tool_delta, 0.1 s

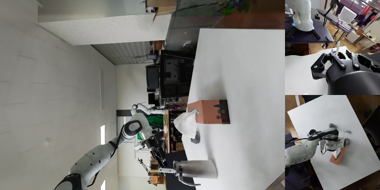R 790 62 175, -3 48 88, 90 -37 23, 53. Camera 368, 95 -7 -32, 8 100 0

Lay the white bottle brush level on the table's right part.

R507498531501496501499
